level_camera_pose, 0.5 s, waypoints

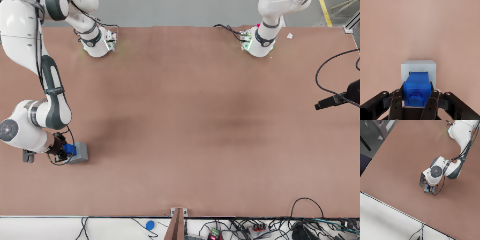R -557 934 175, -1 100 1, -28 -2 96, 47. Camera 1046, -1 94 33, 100 1 0
R361734294499600501472498596047

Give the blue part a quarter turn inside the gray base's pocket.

R361736293499600502472498596007
